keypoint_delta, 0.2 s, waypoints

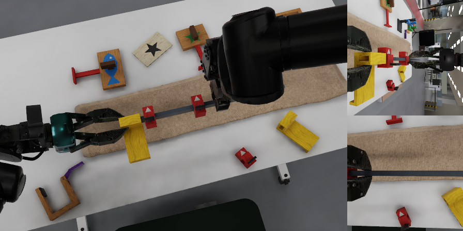R 107 722 299, 1 100 0, 22 0 -97, 10. L -125 738 245, 94 25 24, 25 0 -97, 24. Camera 856, 0 94 34, 100 0 0

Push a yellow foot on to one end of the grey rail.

R498500499501500490496500510 L504499500505500484498500513
